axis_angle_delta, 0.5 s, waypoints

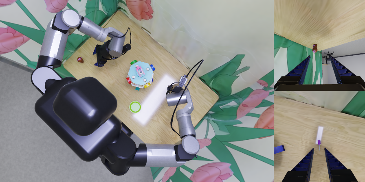R 456 -242 61, 38 10 -92, 28 -96 1, 39. L 230 286 121, -43 39 -81, -64 -77 -3, 71. Camera 157 -153 1235, 9 8 -99, 68 -73 0

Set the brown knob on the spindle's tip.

right position: 0.0 0.0 0.0; gripper: 3.8
left position: -4.2 7.8 -4.2; rotation: 0.47 0.75 -0.47 11.0; gripper: 7.2
